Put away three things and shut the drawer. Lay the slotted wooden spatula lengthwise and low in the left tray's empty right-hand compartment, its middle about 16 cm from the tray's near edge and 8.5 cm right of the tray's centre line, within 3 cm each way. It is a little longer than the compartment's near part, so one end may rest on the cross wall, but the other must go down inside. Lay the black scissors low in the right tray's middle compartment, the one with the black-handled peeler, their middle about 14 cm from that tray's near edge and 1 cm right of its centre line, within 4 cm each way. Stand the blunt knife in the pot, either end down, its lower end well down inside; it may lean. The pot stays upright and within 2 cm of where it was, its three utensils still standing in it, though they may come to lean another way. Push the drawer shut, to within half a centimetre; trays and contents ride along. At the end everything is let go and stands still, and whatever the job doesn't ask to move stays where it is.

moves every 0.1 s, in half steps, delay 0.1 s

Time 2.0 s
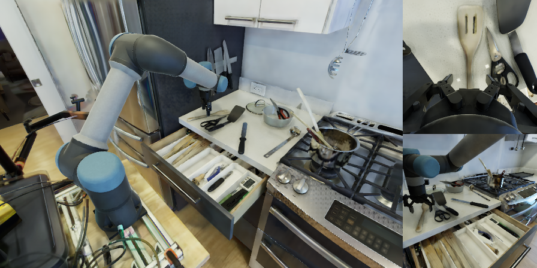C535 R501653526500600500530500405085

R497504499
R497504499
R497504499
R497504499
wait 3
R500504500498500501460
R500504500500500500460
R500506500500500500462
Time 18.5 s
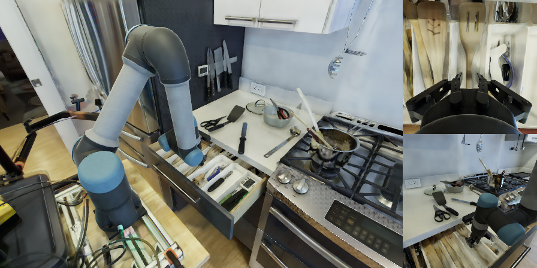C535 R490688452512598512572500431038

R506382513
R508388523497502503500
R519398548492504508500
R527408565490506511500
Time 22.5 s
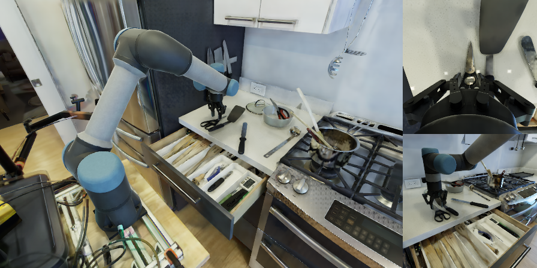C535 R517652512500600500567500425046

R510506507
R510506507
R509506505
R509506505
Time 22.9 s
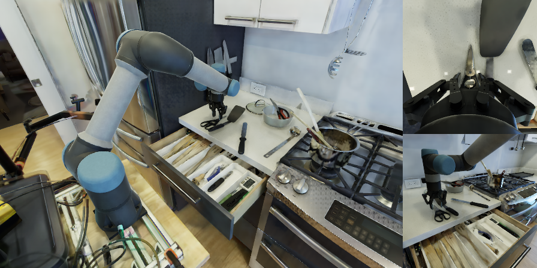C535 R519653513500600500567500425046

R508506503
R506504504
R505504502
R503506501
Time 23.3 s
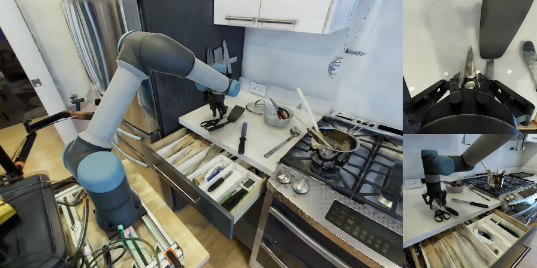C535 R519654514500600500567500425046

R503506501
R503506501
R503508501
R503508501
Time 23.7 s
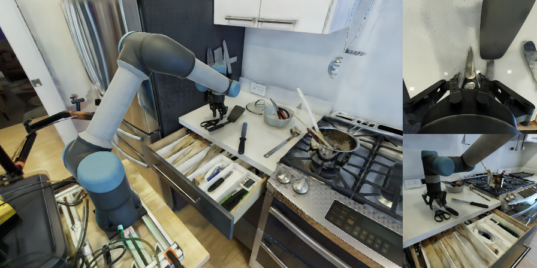C535 R519655514500600500567500425046

R503508501
R503506501
R503506501
R503506501
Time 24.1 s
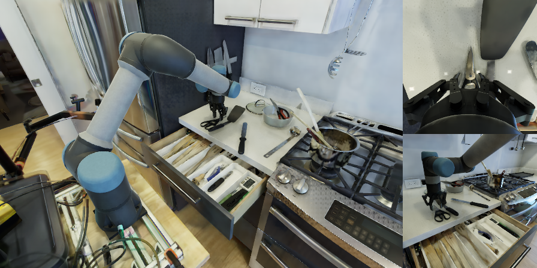C535 R519656514500600500567500425046

R503506501
R503506501
R503504501
hold
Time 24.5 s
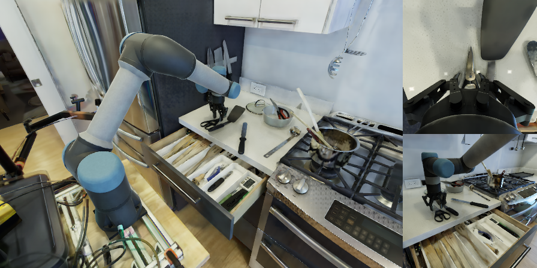C535 R519657514500600500567500425046

hold
hold
R502500499500500500460
R502500499500500500460
R502500499500500500460
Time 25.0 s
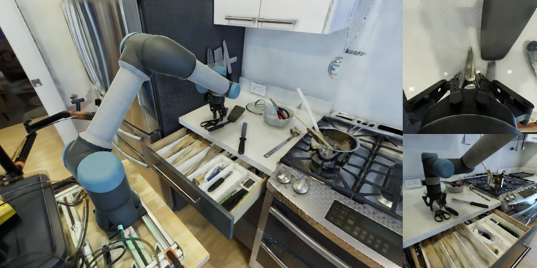C535 R520657514500600500567500425029

R500500500500500500471
R500500500500500500471
R500500500500500500471
hold
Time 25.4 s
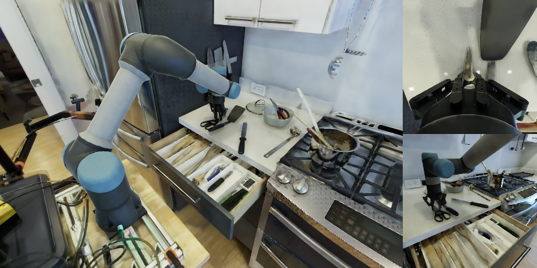C535 R520657514500600500567500425029

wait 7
R480474485
R458448470
R451428449505498502490
R459428442510496502478
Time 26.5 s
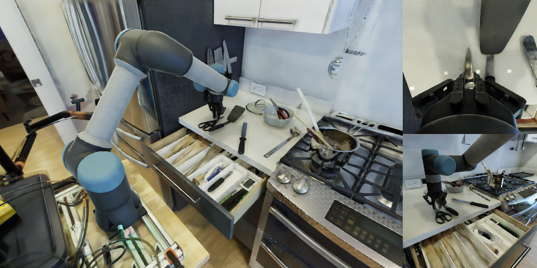C535 R514650510500600500567500426014

R482432429520492506487
R495434424526490508500
R506434421529490511500
R505434421528490509500
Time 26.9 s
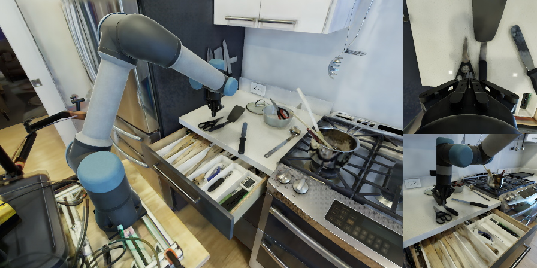C535 R512639496494599514570514430001

R504456450518494507500
R500478476510496502499
R499496498
hold
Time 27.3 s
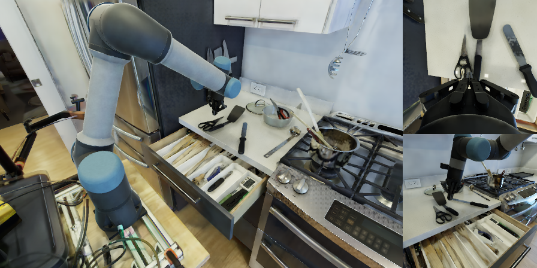C535 R513634490491597522572522434001

hold
hold
hold
R500498500500500500540
R500500500500500500540
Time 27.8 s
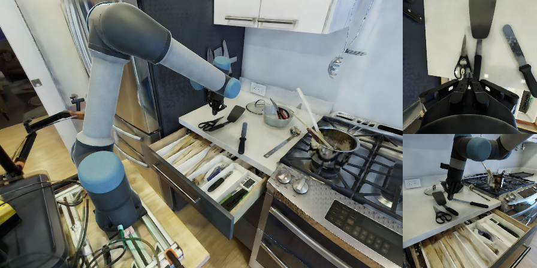C535 R513633490491597522572522434003

R500500500500500500540
R500500500500500500530
R500500500500500500517
hold
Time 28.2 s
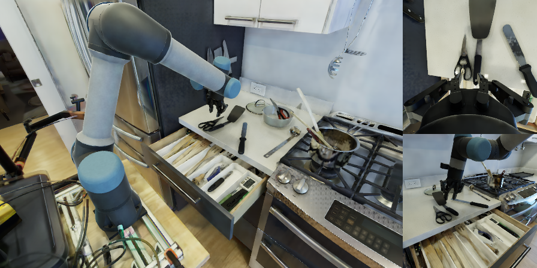C535 R513633490491597522572522434047

hold
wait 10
R497520517490502498500
R488564556473506492500
R475606592458510484500
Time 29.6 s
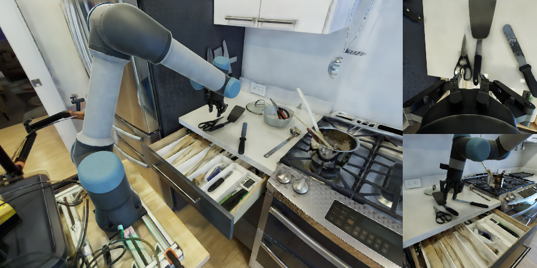C535 R513637493493598516571517432047

R474602588462508484500
R482558548480504489500
R493520514495500498500
R498504501
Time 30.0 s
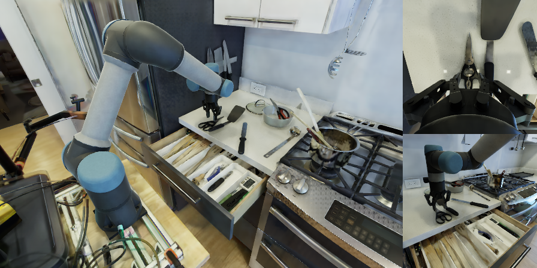C535 R509649504500600500569500428047

hold
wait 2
R506506508
R513508514
R511508515
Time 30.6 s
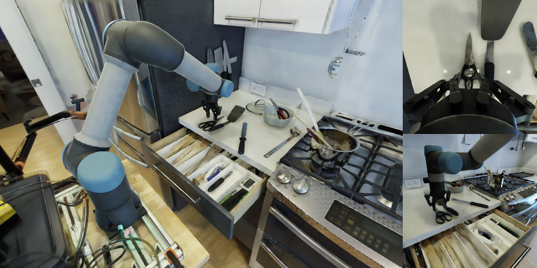C535 R510650505500600500570500428047

R510508513
R510508513
R513508514
R512508512
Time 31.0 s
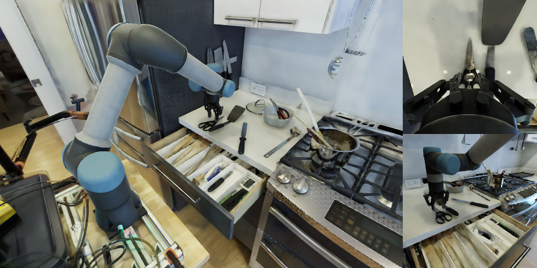C535 R512651507500600500570500428047

R512508512
R511508510
R509506509
R508506508
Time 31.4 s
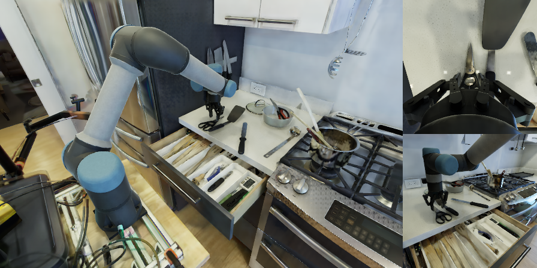C535 R514652509500600500570500428047

R508508508
R507508506
R507508506
R507508506
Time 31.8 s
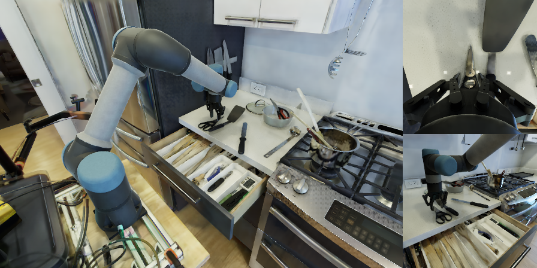C535 R515653511500600500570500428047

R506508504
R503506503498498501500
R503506501
R503506501
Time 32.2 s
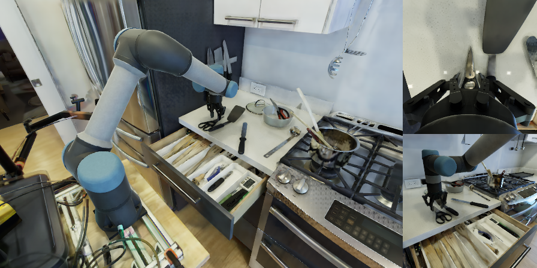C535 R516654511500600500570500429047

R500508500
R501508502
R501508502
R501508502
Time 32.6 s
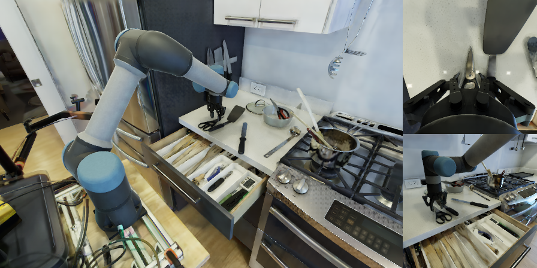C535 R516655511500600500570500429047

R500508500
R500510500
R500510500
R500510500
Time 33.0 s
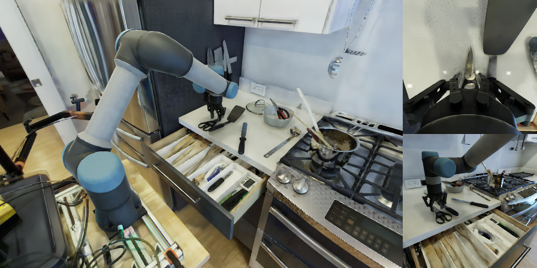C535 R516656512500600500570500429047

R500508500
R500508500
R500506500
R500504500
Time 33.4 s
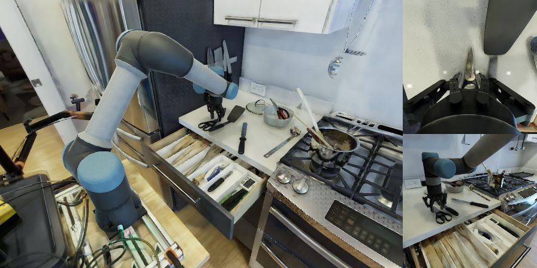C535 R516656512500600500570500429047

hold
hold
R500502500500500500460
R500502500500500500460
R500502500500500500460
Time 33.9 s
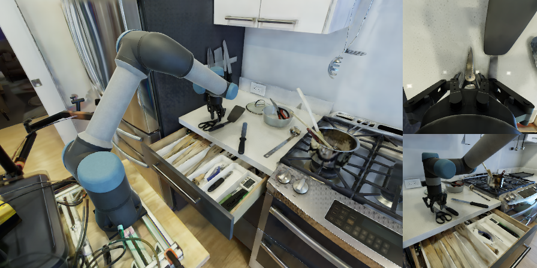C535 R516657512500600500570500429029

R500500500500500500472
R499502498500500500472
R499502498500500500472
hold
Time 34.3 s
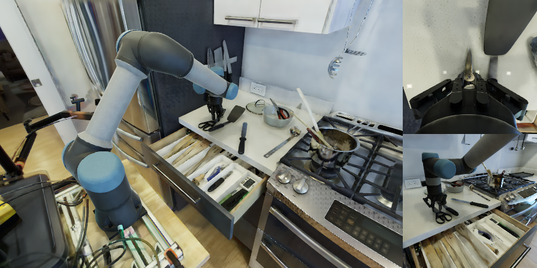C535 R516657512500600500570500429028

hold
hold
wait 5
R477476484
R458450468
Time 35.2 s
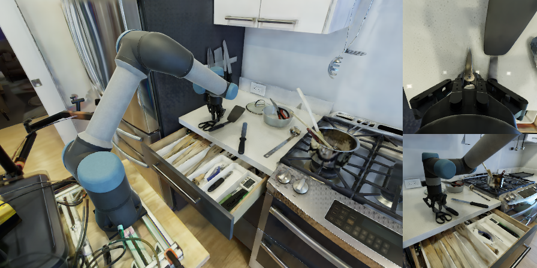C535 R516656511500600500570500429028

R451430448505498502490
R462428440511498504481
R484430429520496506490
R500432426526494508500
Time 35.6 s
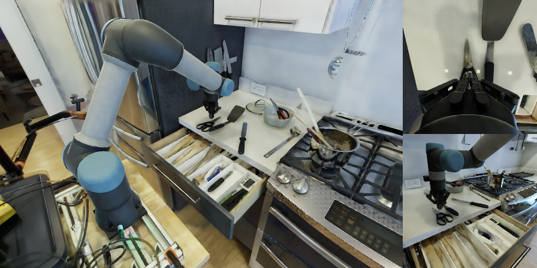C535 R508644501497600505571505430001

R511434421531492510500
R512434423529492511500
R509454450518496507500
R504476479508498503499
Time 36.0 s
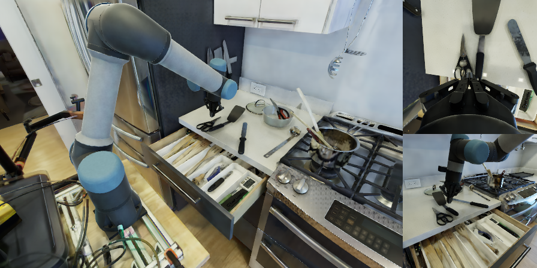C535 R510634488490597522573522435001

R500494500
R500496500
R500496500
R500496500
R500496500
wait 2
R500498500502500499540
R500498500502500499540
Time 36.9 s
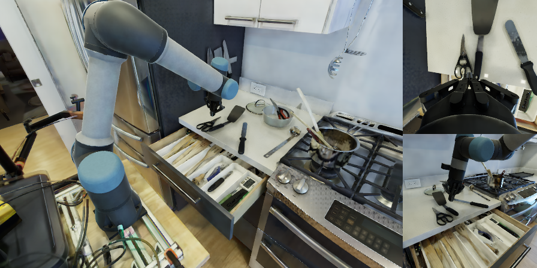C535 R510634488490597522573522436003

R500498500500500500540
R500500500500500500530
R500500500500500500517
hold
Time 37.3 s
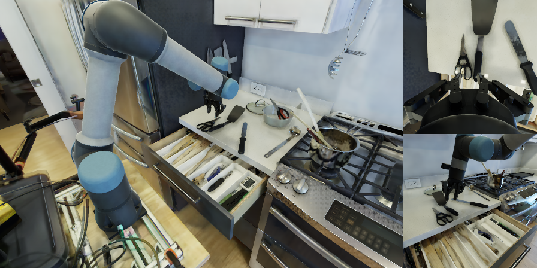C535 R510633488490597523573522436047

hold
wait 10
R497520519490500498500
R488566558472500491500
R474606595457498482500
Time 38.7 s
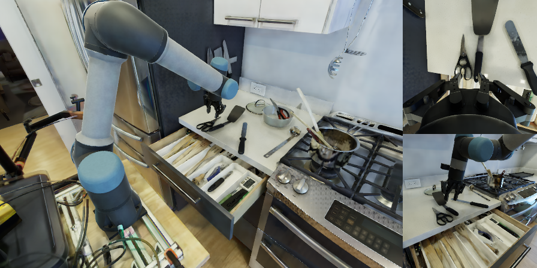C535 R510637491492598517574517434047

R470602590461498482500
R481558550480498489500
R493520514495500498500
R499504498
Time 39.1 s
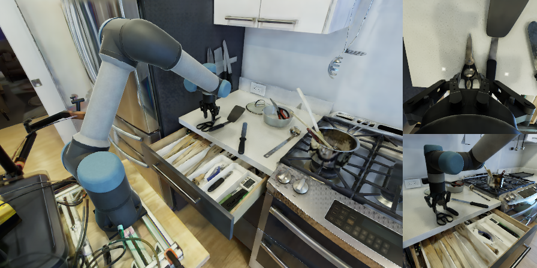C535 R506649502500600500575500434047

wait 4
R505506507
R511510515
R511508515
R510506513
R510506513
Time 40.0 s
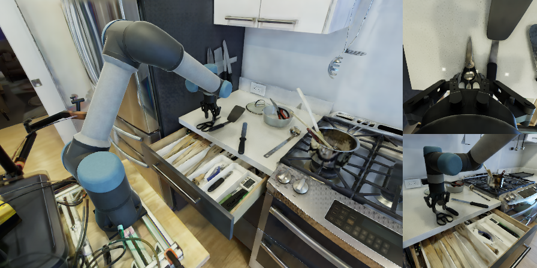C535 R508651504500600500575500434047

R512508517
R511506515
R508506514
R508506514
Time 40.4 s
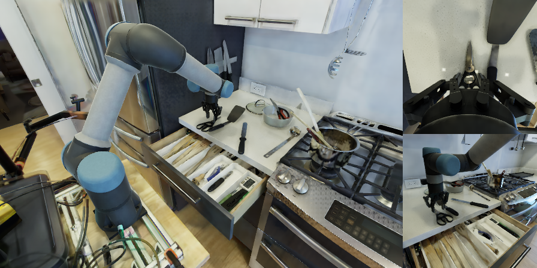C535 R510652507500600500575500434047

R508506512
R507506510
R504506509
R504508509500498500500
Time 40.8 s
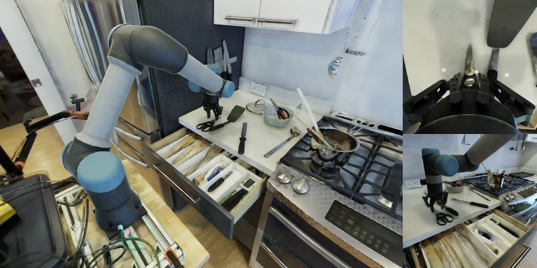C535 R511653508500600500575500434047

R504506509
R503506507
R503504507
R502504505
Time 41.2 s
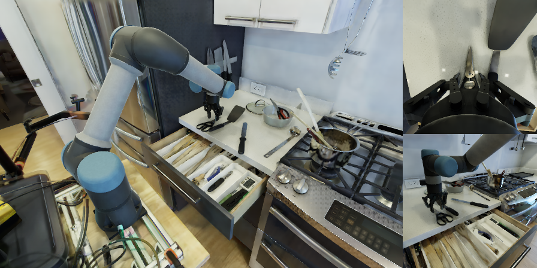C535 R512654509500600500575500434047

R502506504
R499506503
R499506503
R499506503
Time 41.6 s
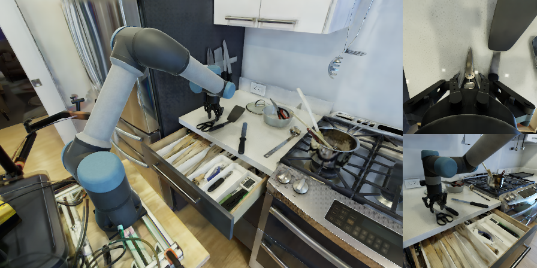C535 R512654510500600500575500434047

R501508502
R501508502
R502508504
R499508503
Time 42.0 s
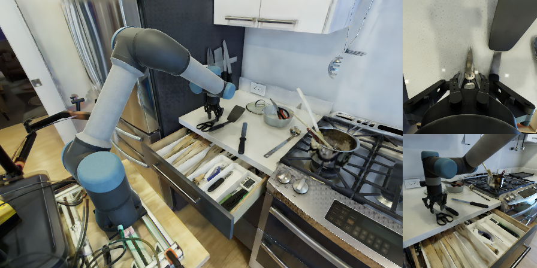C535 R512655510500600500575500434047

R501508502
R501506502
R501506502
R499504503
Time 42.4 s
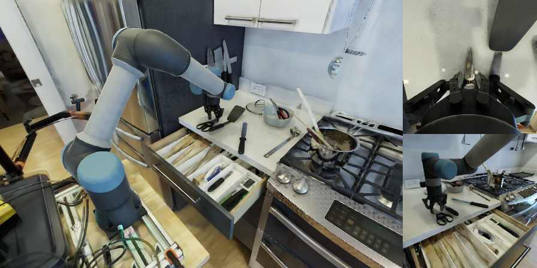C535 R512656510500600500575500434047

hold
hold
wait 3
R500500500500500500460
R500500500500500500460
